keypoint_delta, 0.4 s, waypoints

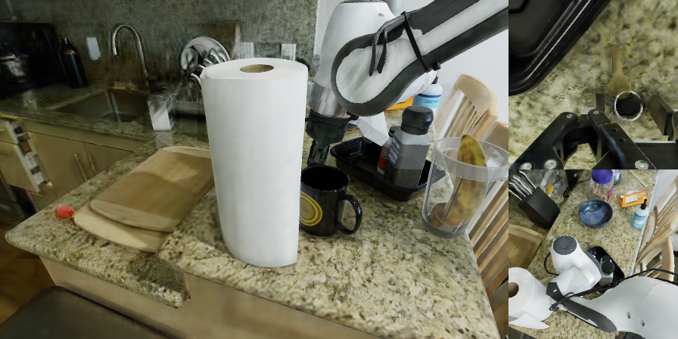R 116 362 533, -13 99 5, -30 1 -95, 50. Camera 373, -1 53 85, 100 2 0

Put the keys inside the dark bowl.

R499497501486501451516501546
